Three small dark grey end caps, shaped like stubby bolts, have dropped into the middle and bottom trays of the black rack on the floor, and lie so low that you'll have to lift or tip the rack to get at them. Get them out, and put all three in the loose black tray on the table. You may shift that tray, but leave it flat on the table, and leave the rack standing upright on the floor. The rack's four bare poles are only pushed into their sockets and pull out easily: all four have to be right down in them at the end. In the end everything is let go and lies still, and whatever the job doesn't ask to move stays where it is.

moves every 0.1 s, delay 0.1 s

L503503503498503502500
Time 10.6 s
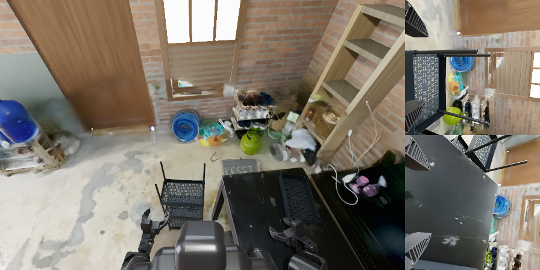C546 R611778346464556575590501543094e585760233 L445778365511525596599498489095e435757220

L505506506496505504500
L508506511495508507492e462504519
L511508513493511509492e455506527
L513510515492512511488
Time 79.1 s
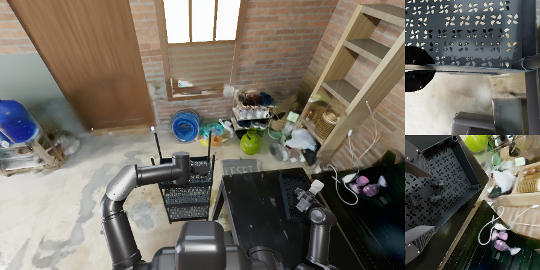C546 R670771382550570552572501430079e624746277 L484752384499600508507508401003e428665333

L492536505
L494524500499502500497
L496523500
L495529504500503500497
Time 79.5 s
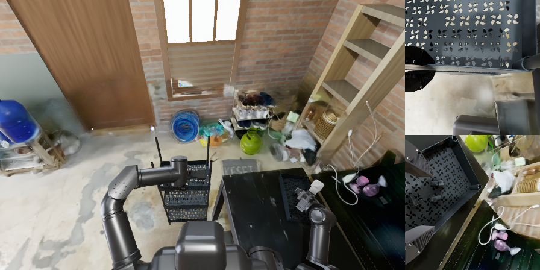C546 R670771382550570552572501430079e624746277 L481764386499600508504508400003e426672335

L492535504
L494524500
L496523501499502500497e495519504
L496529505e494523505
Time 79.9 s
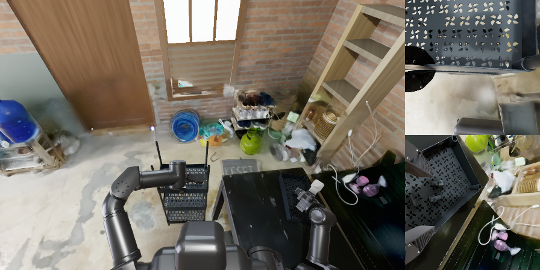C546 R670771382550570552572501430079e624746277 L478776388499600508502508400003e425678337

L494535504500502499497
L497524499
L497523499
L497529503500501500497
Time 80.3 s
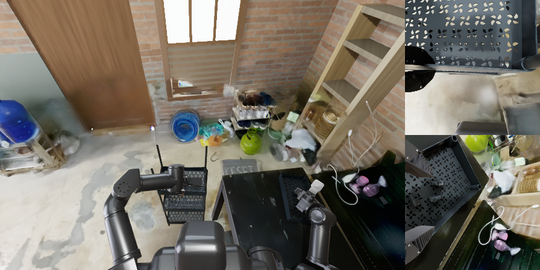C546 R670771382550570552572501430079e624746277 L476787389500600508499508400003e423686339

L495536503500502500497
L497524499
L500524499
L500530502
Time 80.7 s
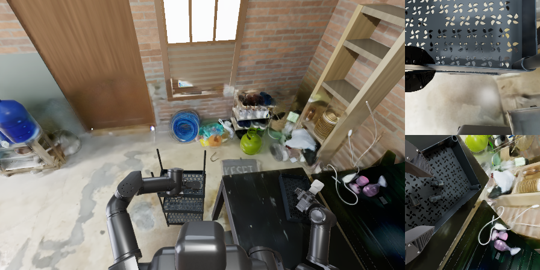C546 R670771382550570552572501430079e624746277 L474799391500600508498508400003e423693340

L498536501500502500497
L498524498
L501524498e501521501
L503530501e503526501
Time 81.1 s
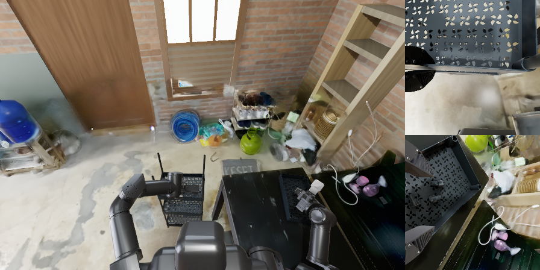C546 R670771382550570552572501430079e624746277 L472811392499600508496508400003e425700341

L502531499
L502530496
L503526498
L503522500
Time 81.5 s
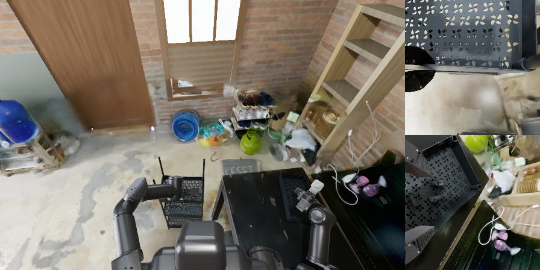C546 R670771382550570552572501430079e624746277 L472823392500600508497508400003e426709341

L503513499
L503510499
L503511500
L503511499
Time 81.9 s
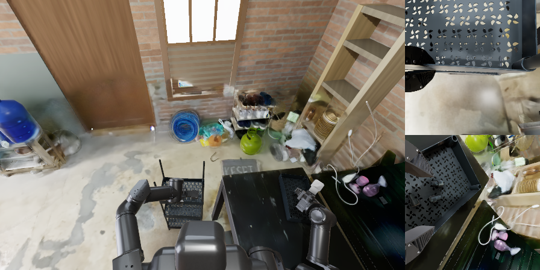C546 R670771382550570552572501430079e624746277 L472829392500600508497508400003e428713341

L503509498e500511498
L503507499e500510498
L504506499
L503506499
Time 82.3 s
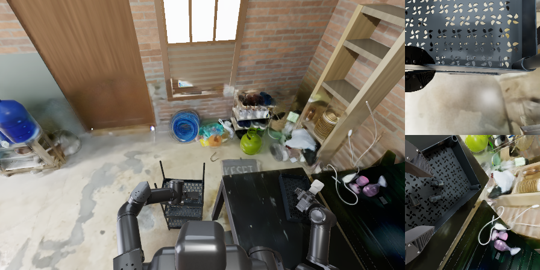C546 R670771382550570552572501430079e624746277 L472832392499600508496508400003e429717341

L504506500
L505504500
L504502499
L504501499
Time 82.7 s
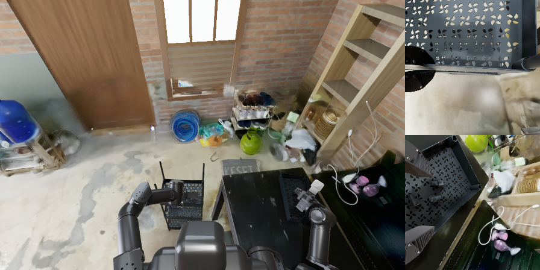C546 R670771382550570552572501430079e624746277 L472834392499600508497508400003e429718341

L504501499500501499533
L504501499500501499533
L504501496499500500526
L502502495499500500510
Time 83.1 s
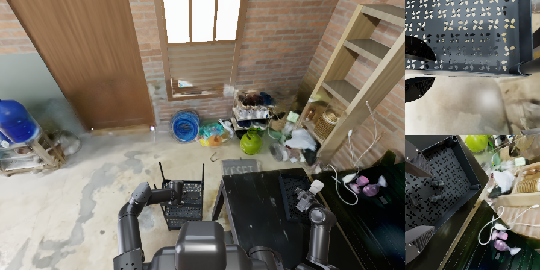C546 R670771382550570552572501430079e624746277 L472834393500600509496509400029e429719341

L502502496
L501501497
hold
hold
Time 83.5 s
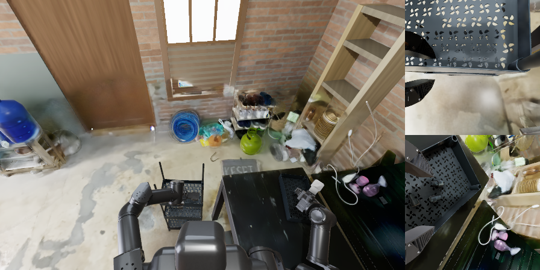C546 R670771382550570552572501430079e624746277 L473834392500600508496508400035e429718341

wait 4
L499491500
L498481500
L497466502
L498456502
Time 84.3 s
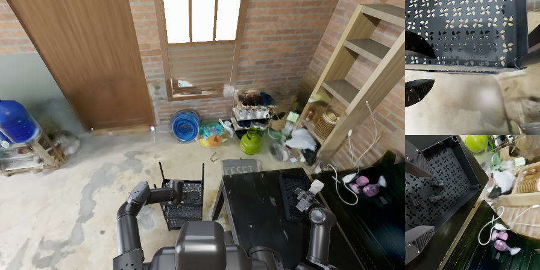C546 R670771382550570552572501430079e624746277 L472829391500600508496508400035e427715341

L498451496501500500507
L498451489501500500507
L497454479501501500517e475477489
L497457473501501500514e473481487
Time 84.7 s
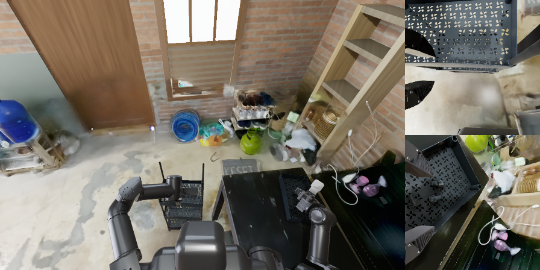C546 R670771382550570552572501430079e624746277 L471811387499600508497508400042e420703339

L499462470500501499519
L499463473501501499514
L498471480501501500514
L499478485501501500509
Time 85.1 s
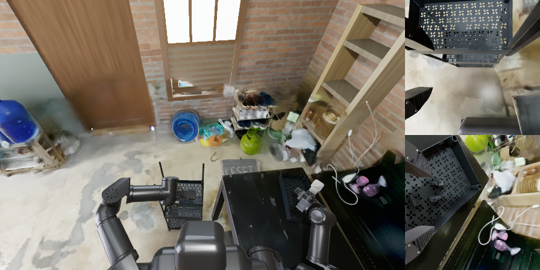C546 R670771382550570552572501430079e624746277 L469796375500600507496507400062e411697334

L500488493501500500505
L500495500
hold
hold
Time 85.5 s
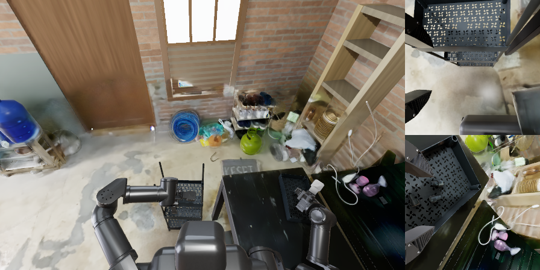C546 R670771382550570552572501430079e624746277 L469792372500600508496508400069e408694333

hold
hold
hold
hold
